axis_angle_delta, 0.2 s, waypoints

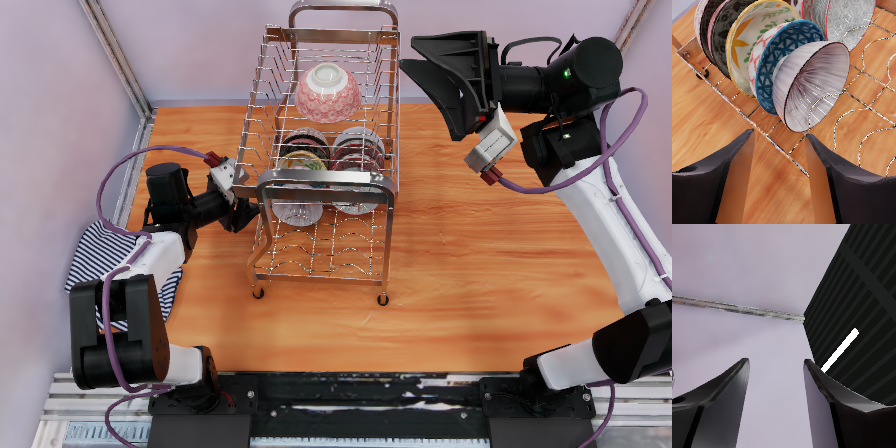R 296 -48 542, -6 99 13, -32 -15 94, 41. L 353 225 146, 62 -72 -32, -78 -62 -12, 42. Camera -189 30 962, 51 3 -86, 1 -100 -3

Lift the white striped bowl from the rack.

right position: 0.0 0.0 0.0; rotation: 0.22 0.77 0.60 0.1; gripper: 4.2
left position: 0.6 -1.0 0.1; rotation: 0.57 -0.64 -0.51 6.7; gripper: 4.2
